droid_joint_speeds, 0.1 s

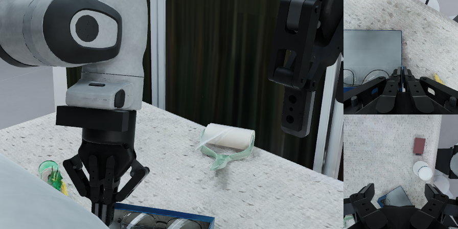R joints 1 -41 0 -154 1 112 44, 328 -247 308, -1 2 -100, -100 -1 1, 85. L joints -18 8 -5 -150 -26 143 104, 328 68 55, -29 -17 -94, -50 86 0, 3. Camera -27 -415 460, 66 64 -39, 70 -72 0

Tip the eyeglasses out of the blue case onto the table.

[0.00, 0.00, 0.00, 0.00, 0.00, 0.00, 0.00, 0.00, 0.00, 0.00, 0.00, 0.00, 0.00, 0.00, 0.00, 1.00]
